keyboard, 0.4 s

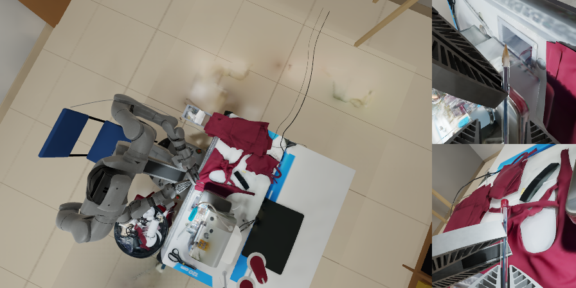R -176 1063 -179, 81 44 38, 3 62 -78, 5. L -132 1055 -169, 32 39 -86, 30 82 48, 43. Camera 1206, 0 100 7, 100 0 0

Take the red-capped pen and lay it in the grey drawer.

R> x3 L> d1 f1 s2 x43
